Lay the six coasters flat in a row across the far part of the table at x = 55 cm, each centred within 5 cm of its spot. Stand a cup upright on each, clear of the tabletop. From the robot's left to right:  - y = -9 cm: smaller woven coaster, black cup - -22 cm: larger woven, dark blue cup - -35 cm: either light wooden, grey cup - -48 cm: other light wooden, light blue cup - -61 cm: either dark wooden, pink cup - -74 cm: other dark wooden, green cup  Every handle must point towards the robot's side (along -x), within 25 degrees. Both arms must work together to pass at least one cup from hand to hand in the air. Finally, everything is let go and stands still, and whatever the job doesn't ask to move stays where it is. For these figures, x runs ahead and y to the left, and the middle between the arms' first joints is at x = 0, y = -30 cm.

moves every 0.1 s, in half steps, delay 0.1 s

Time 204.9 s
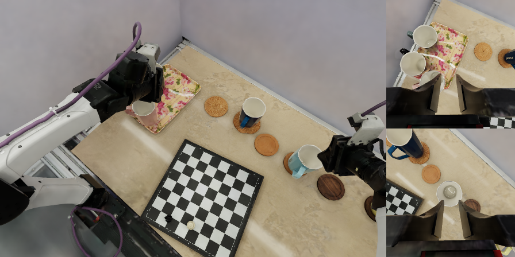C565 R590647298498569573600499504033 L466643353526562574596494471034

L473576479479506516500
L476576479479506516500
L481576479478506517500
L486574480478506517500
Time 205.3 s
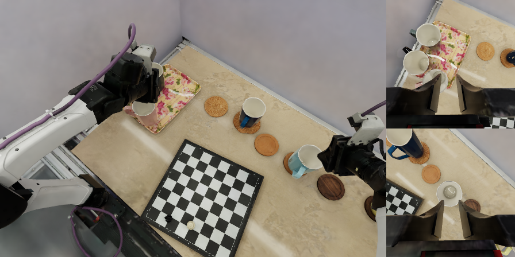C565 R590647298498569573600499504033 L463644353525562574596494472034

L488574480478506517500
L488574480478506517500
L488574480479506516500
L488574480478506517500
L490570482479506516500
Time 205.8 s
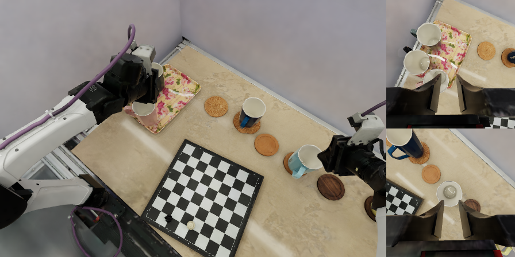C565 R590647298498569573600499504033 L463646352525564573596495472034

L491556486482504513500
L493538487486502509500
L494516492493502504500
L497504494
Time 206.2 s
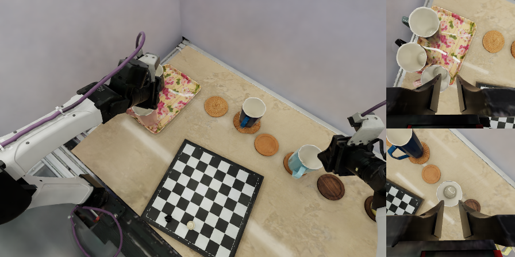C565 R590647298498569573600499504033 L462653351523570567595498470034

hold
hold
hold
L501494501
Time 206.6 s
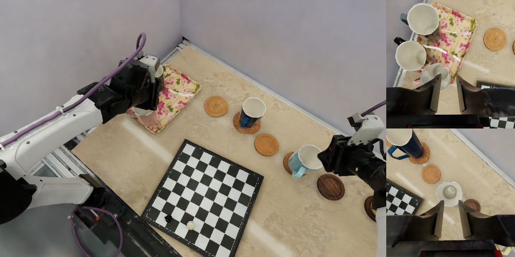C565 R590647298498569573600499504033 L462653350523571567595498469034

L501494501
L501496501
L501496501
L501496501
L501496501
L501496501
L500496500
L501496501
L501496501
L501496501
L499514504
L499532507501496499500
L499546507
L500550508
L503546514
L506544517
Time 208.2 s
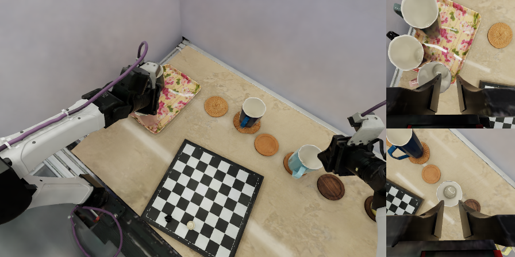C565 R590647298498569573600499504033 L461661349522572566595499469034

L506542517
L506540517
L504530516
L503520514
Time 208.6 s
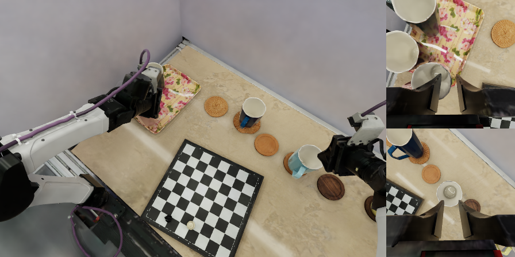C565 R590647298498569573600499504033 L461666350522571566595498470034

L503512514
L502508510
L500510508
L499512507
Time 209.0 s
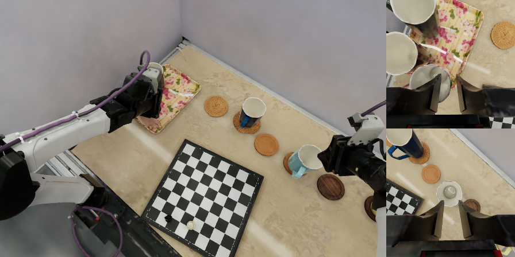C565 R590647298498569573600499504033 L462666351523570567595498470034

L500512506
L500512506
L500508503499498501466
L500502503500498500466
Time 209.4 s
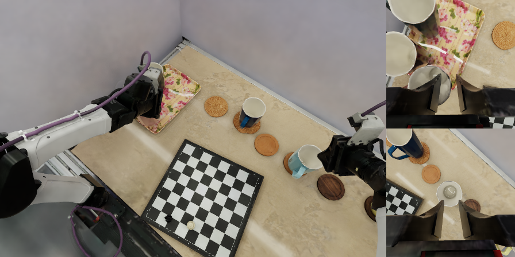C565 R590647298498569573600499504033 L462668351523571567595498470022

L499498501500498500478
L497498500500498500492
L497498500500498500492
L497498500500498500492
L499468504503500500492
L503438508506500497492
L510406507506498497492
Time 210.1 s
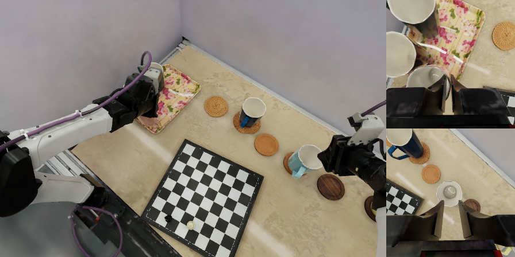C565 R590647298498569573600499504033 L462668351522571567596498471009

L520372508508496494492
L550352501511486494492
L573342493511476494492
L592368481510472496492
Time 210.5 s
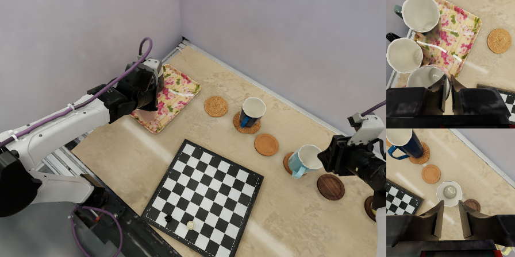C565 R590647298498569573600499504033 L467653351520571568597497476009

L589410478504468499492
L569448478500462503492
L534468483500468506492
L539466485504468504492
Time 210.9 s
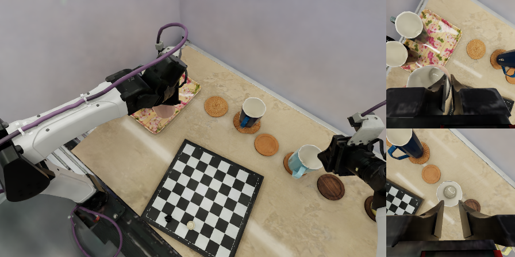C565 R590647298498569573600499504033 L483645348513572568599495487009

L548462485507466501492
L569458484509464503492
L558464487508474500492
L546482484507472501492
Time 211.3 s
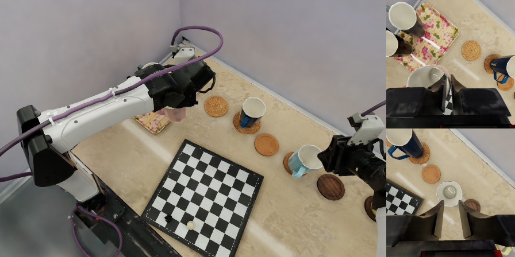C565 R590647298498569573600499504033 L495644345504573569600495499009

L537490483507470504492
L552492484509466506492
L542490485509474506492
L535508478507478507492
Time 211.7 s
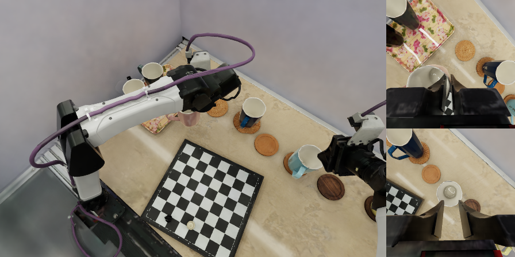C565 R590647298498569573600499504033 L505648344495573568599495512009

L515512481507478510492
L515508490510478510492
L520508491510482510492
L508498489509488508492
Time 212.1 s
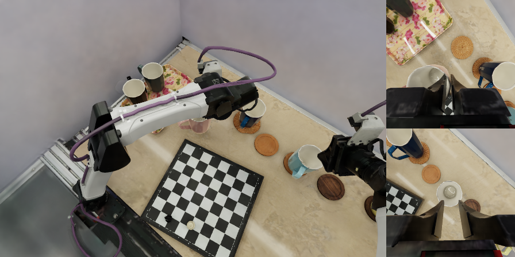C565 R590647298498569573600499504033 L511656342487574566597496523009

L498492490509492508492
L490484493509494508492
L490484496511496508492
L491486497510498510492
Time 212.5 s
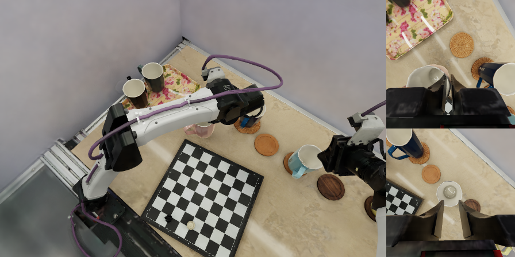C565 R590647298498569573600499504033 L512660341484575565596496528009

L493488496510500510492
L493490496509502511492
L493490496509502511492
L491492494509502511492
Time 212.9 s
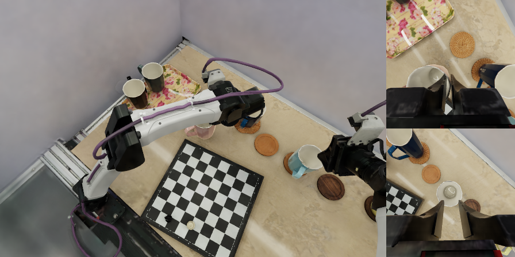C565 R590647298498569573600499504033 L513662341483575564596497529009

L490486496509502511492
L490482496510504510492
L490480496509504511492
L489480497509504511492
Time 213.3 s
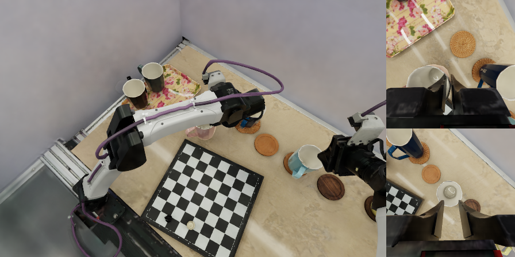C565 R590647298498568573600499504033 L513663340483575564595496530009

L489480497509504511492
L489478497509504511492
L490478496507504510492
L490482499506504508492
L493484501504502504492
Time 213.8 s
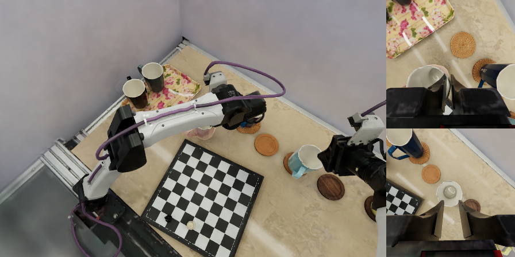C565 R590647298498568573600499504033 L512662340481572567596499529009

L496486504
L497488503
L499490501
L500494500
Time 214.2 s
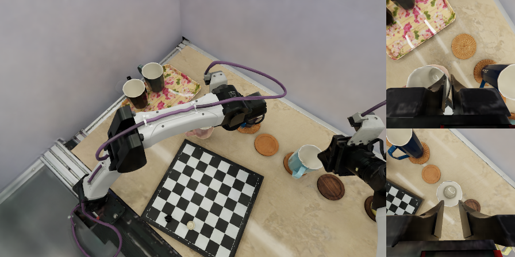C565 R590647298498568573600499504033 L512661340480571568596500528009

L500494500
L500494500
L500494500
L500494500
L500494500
L500494500
L500494500
L500494500
L500494500
L500494500
hold
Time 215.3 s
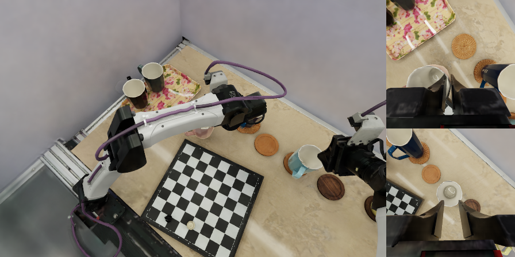C565 R590647298498568573600499504033 L512661340480571568596500528009

hold
hold
L500504500
L500504500
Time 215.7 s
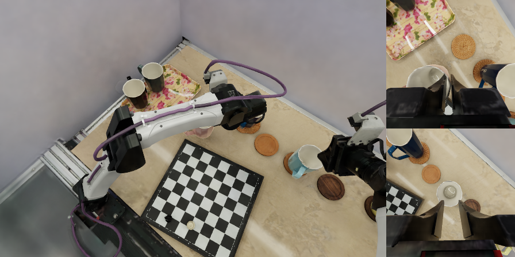C565 R590647298498568573600499504033 L512660340481571568596499528009

L500518500
L501532499
L500544497
L501552499
L503550500
L506544503
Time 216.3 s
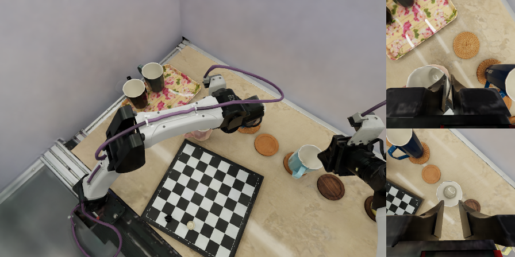C565 R590647298498568573600499504033 L511666340479571567596502528009

L507530501
L507518501
L507508501
L503510500
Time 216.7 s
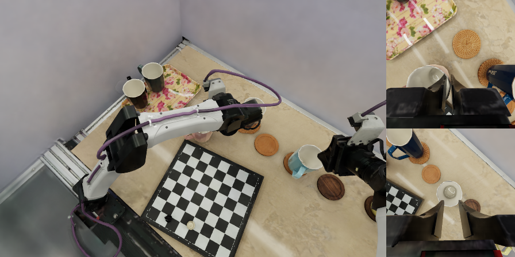C565 R590647298498568573600499504033 L512669340480571568596500528009

L500506500500500500526
L500504500499500501526
L500504500499500501524
L499510499
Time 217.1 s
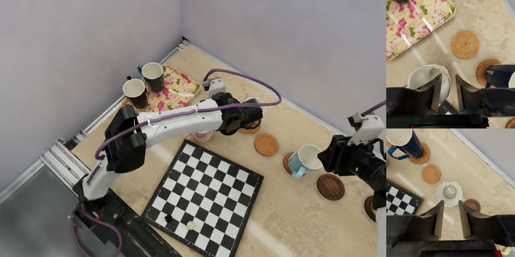C565 R590647298498568573600499504033 L512668340481570568596499528034

R475504514500504500500 L500514497
R448506527503506500500 L500514497
R441508532503508500500 L499514499
R427508538504510499500 L499492499
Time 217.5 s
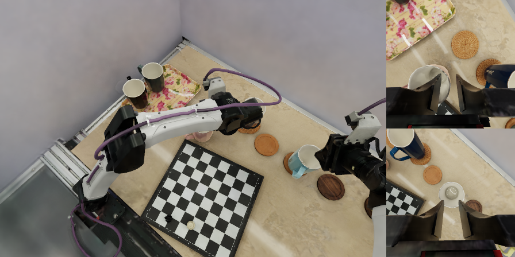C565 R585648300497569573600500505033 L512668340481570568596499527034

R433502543506514497500 L500472500
R434504545507518496500 L501452499
R454502536507518496500 L501462499
R454502536507518496500 L486464497497506506500
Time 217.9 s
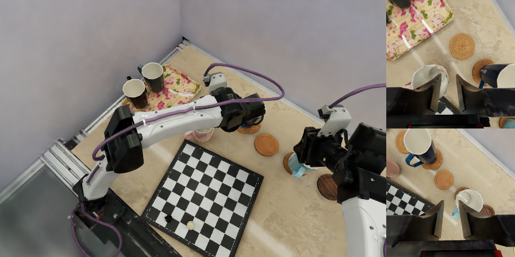C565 R572649306498568573600500503033 L513660341483570569596496527034

R454500539507520496500 L473462502496512507500
R443500545507520496500 L468442505497518506500
R451502536507516496500 L472446503497514503500
R447506537504516496500 L466452509497520503500
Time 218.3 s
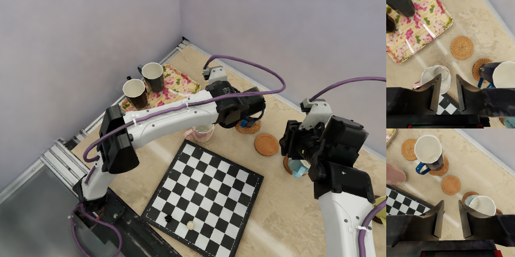C565 R562648311501566575600500499033 L510651341486569571598497522034

R450512537504520496500 L463470512496526504500
R443514545504522496500 L458478515494534506500
R452514540504518496500 L479482513494528500500
R451518544506518497500 L487478516494532494500
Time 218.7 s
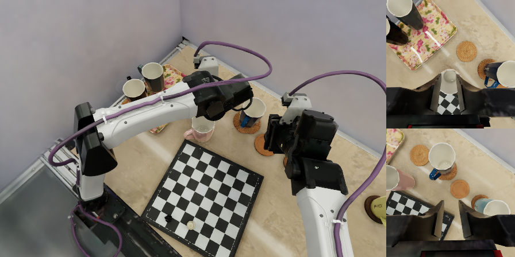C565 R551648314504565576600499496033 L500644343490569572599502512034

R455522551504520496500 L492484514494536494500
R447526560504522496500 L479496513491542497500
R455528551503518497500 L490496513493534496500
R450532549503518497500 L493494516496536493500
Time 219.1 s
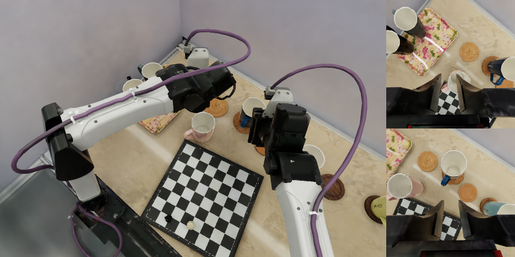C565 R541648320507563577600499492033 L494640345499569572600503499034

R451530547503522497500 L496498516496538493500
R443528556504524496500 L483508517494544494500
R452530546501520496500 L493506516496536493500
R450536540499518496500 L493504518496538490500
